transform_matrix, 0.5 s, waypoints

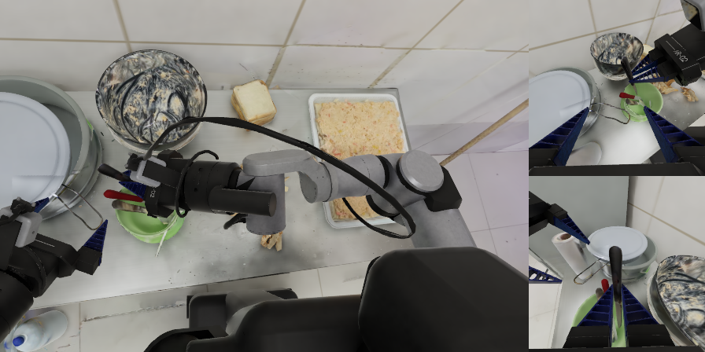R 306 338 209, 19 87 -45, 98 -21 0, 16. L 238 411 236, 74 -32 -59, -39 -92 1, 103. Camera 152 213 860, 23 -21 -95, -5 -98 21
right matrix: 0.089 0.978 0.186 0.306 0.442 -0.206 0.873 0.338 0.893 0.005 -0.451 0.209; gripper: 0.016
left matrix: 0.545 -0.389 0.743 0.238 -0.218 -0.921 -0.322 0.411 0.810 0.014 -0.587 0.236; gripper: 0.103

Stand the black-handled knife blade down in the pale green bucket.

right matrix: 0.095 0.978 0.184 0.306 0.442 -0.207 0.873 0.338 0.892 -0.001 -0.452 0.165; gripper: 0.000
